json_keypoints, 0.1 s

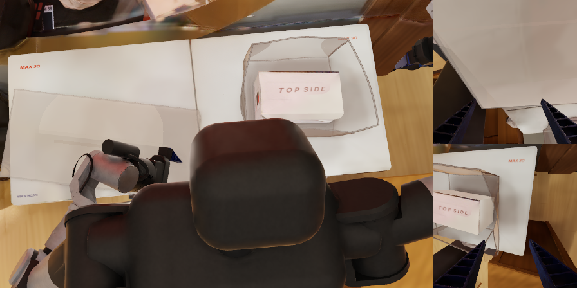R 344 -467 260, 11 29 -95, 8 -96 -28, 67. L 143 128 15, -4 -42 -91, 97 -23 6, 102. Camera 40 23 1239, 16 -1 -99, -9 -100 0
{"right": {"points": [330.5, -501.4, 374.7, 340.0, -425.2, 272.7, 347.2, -508.8, 248.3]}, "left": {"points": [147.7, 178.5, 123.6, 202.0, 114.3, 18.5, 83.6, 142.1, 10.9]}}

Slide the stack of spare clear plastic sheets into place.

{"right": {"points": [330.5, -501.4, 374.6, 339.9, -424.8, 272.7, 347.2, -509.4, 248.1]}, "left": {"points": [155.7, 176.9, 123.5, 210.4, 113.6, 18.4, 92.6, 139.6, 10.9]}}
